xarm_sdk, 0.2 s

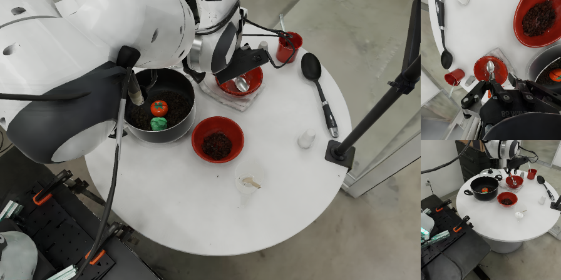R 739 -32 166, 26 1 -96, -85 48 -23, 43. Camera 248 -368 871, 34 30 -89, 64 -77 -1
arm.set_servo_cartesian([739.0, -32.3, 166.1, -166.7, 7.7, -117.4])
arm.set_gripper_position(413)

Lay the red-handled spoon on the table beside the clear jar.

arm.set_servo_cartesian([793.6, 23.4, 159.0, -163.2, 28.1, -113.3])
arm.set_gripper_position(407)
